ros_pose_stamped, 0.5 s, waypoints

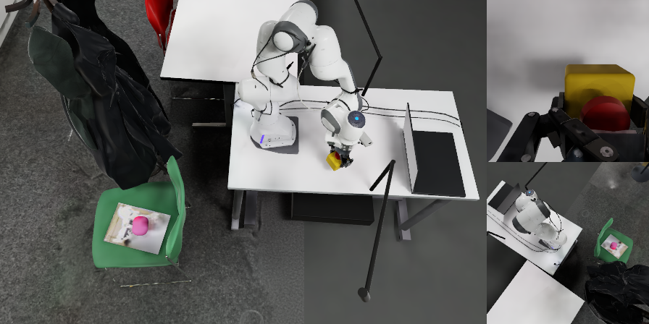R -328 170 119, 0 -2 -100, -54 84 -2, 71. Camera 47 970 1611, 3 -45 -89, -100 -6 0
pose: {position: {x: -0.3282, y: 0.1699, z: 0.1192}, orientation: {x: 0.279, y: -0.960, z: 0.012, w: 0.003}}
gripper: {position: 0.0712}

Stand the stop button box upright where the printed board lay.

pose: {position: {x: -0.1551, y: 0.2903, z: 0.1262}, orientation: {x: 0.154, y: -0.987, z: 0.055, w: -0.010}}
gripper: {position: 0.0304}
